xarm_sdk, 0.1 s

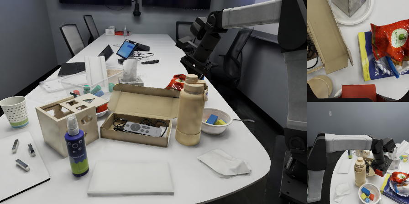R 391 -168 189, 43 -4 -90, 4 -100 6, 57. Camera 111 554 458, 51 -74 -44, -82 -58 3
arm.set_servo_cartesian([391.2, -167.7, 189.1, 176.0, -25.2, 3.8])
arm.set_gripper_position(654)

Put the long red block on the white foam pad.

arm.set_servo_cartesian([427.1, -108.8, 229.4, 175.7, -31.3, 3.1])
arm.set_gripper_position(580)
